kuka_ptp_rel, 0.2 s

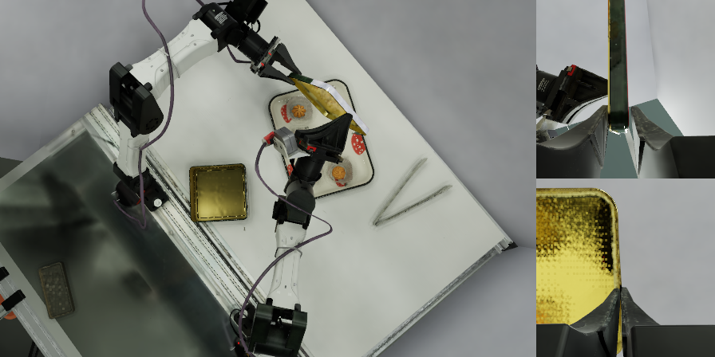R joints 40 118 84 58 11 -60, 505 35 343, 81 43 39, -1 -66 75, 2. L joints 7 127 116 -52 71 -108, 502 193 272, 26 -93 -27, 96 22 17, 16. Camera 268 -4 957, 5 7 -100, 78 -63 0

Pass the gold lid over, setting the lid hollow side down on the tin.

R: PTP_REL {A1 0.09, A2 0.16, A3 0.00, A4 1.08, A5 0.33, A6 0.00}
R: GRIP(26.3)
L: PTP_REL {A1 0.09, A2 -0.15, A3 -0.38, A4 0.29, A5 -0.68, A6 -0.78}
L: GRIP(0.0)
